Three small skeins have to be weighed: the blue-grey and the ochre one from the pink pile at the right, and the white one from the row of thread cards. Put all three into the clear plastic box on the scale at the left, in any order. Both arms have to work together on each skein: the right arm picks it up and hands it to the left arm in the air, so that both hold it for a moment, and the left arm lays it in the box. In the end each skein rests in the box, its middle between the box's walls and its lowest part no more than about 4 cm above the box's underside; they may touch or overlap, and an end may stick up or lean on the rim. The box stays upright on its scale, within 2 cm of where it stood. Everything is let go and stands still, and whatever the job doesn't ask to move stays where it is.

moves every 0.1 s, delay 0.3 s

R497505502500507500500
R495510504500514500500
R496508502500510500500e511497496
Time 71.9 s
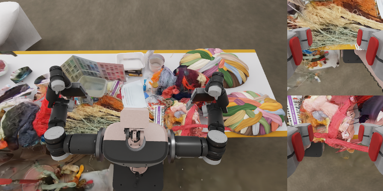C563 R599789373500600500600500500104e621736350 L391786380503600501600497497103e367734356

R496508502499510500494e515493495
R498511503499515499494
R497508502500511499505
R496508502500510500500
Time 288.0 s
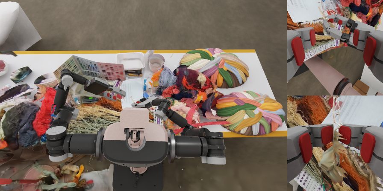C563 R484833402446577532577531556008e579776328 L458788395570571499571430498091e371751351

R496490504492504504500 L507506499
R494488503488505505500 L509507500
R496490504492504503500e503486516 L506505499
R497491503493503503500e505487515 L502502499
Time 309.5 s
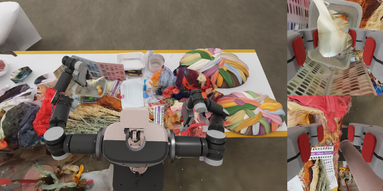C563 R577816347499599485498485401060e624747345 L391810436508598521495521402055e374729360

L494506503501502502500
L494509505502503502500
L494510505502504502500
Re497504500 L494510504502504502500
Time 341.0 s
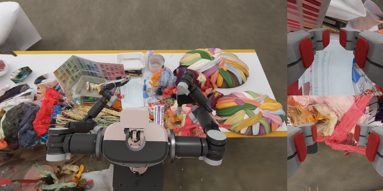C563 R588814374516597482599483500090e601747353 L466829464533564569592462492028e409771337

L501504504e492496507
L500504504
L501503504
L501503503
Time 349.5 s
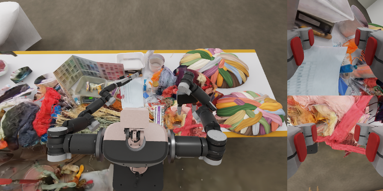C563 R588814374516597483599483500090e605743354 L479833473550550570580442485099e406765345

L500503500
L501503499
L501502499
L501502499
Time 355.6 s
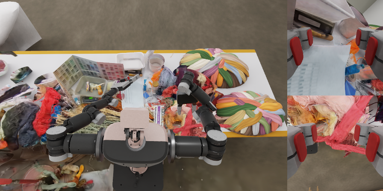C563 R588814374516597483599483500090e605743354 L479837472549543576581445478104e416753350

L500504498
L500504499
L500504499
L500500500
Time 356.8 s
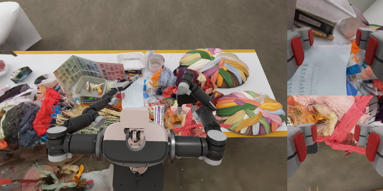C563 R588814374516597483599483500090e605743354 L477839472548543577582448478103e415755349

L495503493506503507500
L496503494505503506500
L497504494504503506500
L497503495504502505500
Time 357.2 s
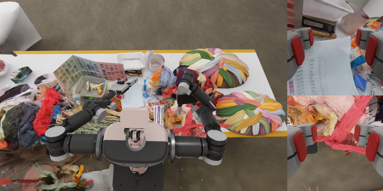C563 R588814374516597483599483500090e605743354 L475837466548541578586461467104e418745353

L497503495504502505500
L497503495504502505500
L498503496503502504500
L498503496503502504500
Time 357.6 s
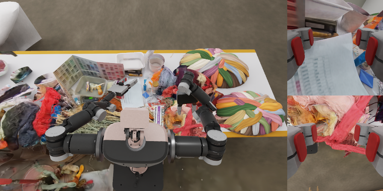C563 R588814374516597483599483500090e605743354 L473838465548540578588470462104e418746353

L499502496503502503500
L499502496502501503500
L499501497502501503500
L499501497502501503500e494500501
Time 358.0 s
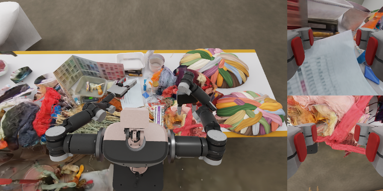C563 R588814374516597483599483500090e605743354 L472840464547539579588475459104e417747352

L499501496502501503500e493500501
L499500498502501502500
L500501497502501502500
L500501497502501502500
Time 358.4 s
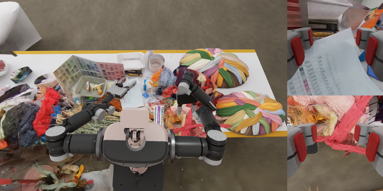C563 R588814374516597483599483500090e605743354 L471840463547538579588480457104e416748352

L501501497502501502500
L500501497502501503500
L500501496502501503500
L501501497502501502500
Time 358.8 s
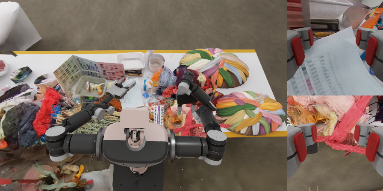C563 R588814374516597483599483500090e605743354 L470841463547538580588483456104e415749352

L501501497502501502500
L500501496502501503500
L501501497
L502500498
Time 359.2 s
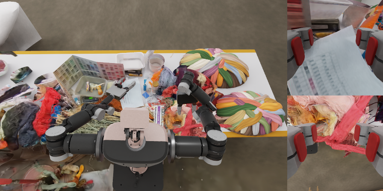C563 R588814374516597483599483500090e605743354 L469841463547537580588486455104e415749352

L502499498
L502499498
L502500498
hold
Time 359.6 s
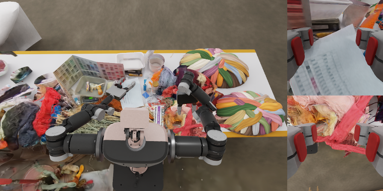C563 R588814374516597483599483500090e605743354 L469841462547537580588489454104e415750352

hold
hold
hold
hold
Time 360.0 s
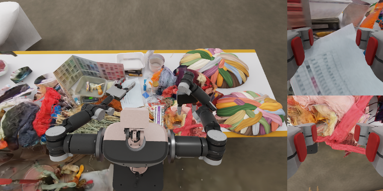C563 R588814374516597483599483500090e605743354 L469842462547537580588489454104e415750352

L500501500
L500502501
L499502502500501499500
L499502501
L499502501
L500502501
L500502501
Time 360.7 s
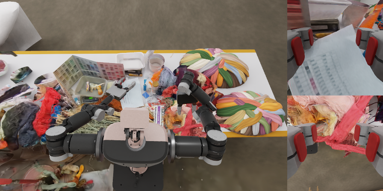C563 R588814374516597483599483500090e605743354 L469841463548536580588488453105e414751351

L500502501
L500502501
L500502501
L500502501
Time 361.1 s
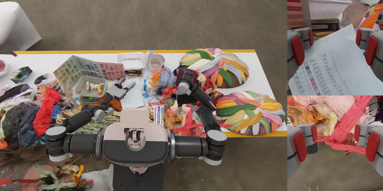C563 R588814374516597483599483500090e605743354 L469842463548536580588488453105e414753350

L500502501
L500503501
L500502501
L500503500
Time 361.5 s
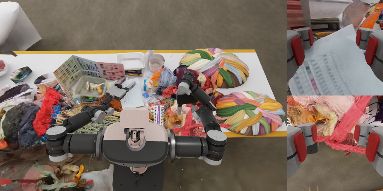C563 R588814374516597483599483500090e605743354 L469843463548536580588488453105e413754350

L500503501
L499503501
L499502501
hold
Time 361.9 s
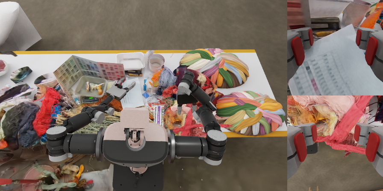C563 R588814374516597483599483500090e605743354 L469844464548536580588488453105e413756349

L501502500
L500503500
L500503500
L500502500
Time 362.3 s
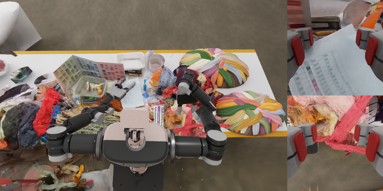C563 R588814374516597483599483500090e605743354 L469845464548536580588488453105e413758348

L500502500
L500503500
L500502500
hold
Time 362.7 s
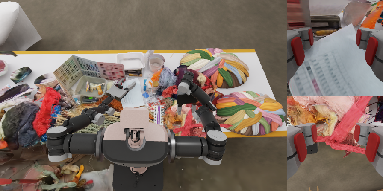C563 R588814374516597483599483500090e605743354 L469846464548536580588488453105e412759346

hold
hold
hold
L501501501499500500500
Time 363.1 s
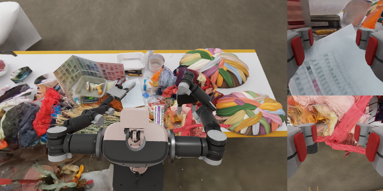C563 R588814374516597483599483500090e605743354 L469846464548536580588488453105e412761346

L501502501
L500502501499499501500
L500502500e502498501
L501500501
L500502501499499500500
L501502501
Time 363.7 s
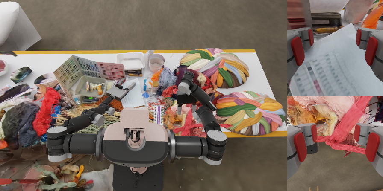C563 R588814374516597483599483500090e605743354 L469848464547538580588489454105e412761345

L502501500
L501500499499500500500
L501501498e502491507
L502500500499500501500
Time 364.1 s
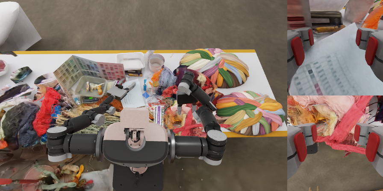C563 R588814374516597483599483500090e605743354 L469848465546539580588488455105e413760345

L503501499
L502501499499500501500
L501501498498500501500
L502500499
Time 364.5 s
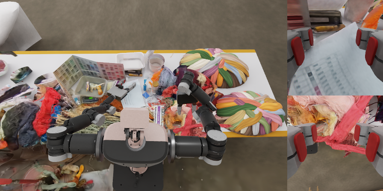C563 R588814374516597483599483500090e605743354 L470849464546541579589488455105e414758347

L502499499
L502500498499500500500
L502501498
L502499499499500501500
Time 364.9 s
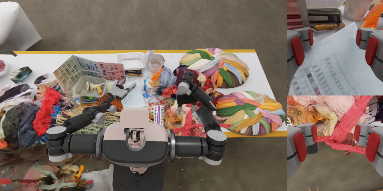C563 R588814374516597483599483500090e605743354 L470849464545542578589488455105e415756348

L502500498
L502499499499500500500
hold
L502499499499500501500
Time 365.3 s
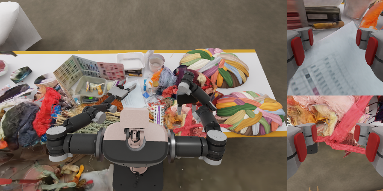C563 R588814374516597483599483500090e605743354 L471849463545544578589488455105e416754349

L502500498
L502499499499500500500
L502500499498500500500
L502500499
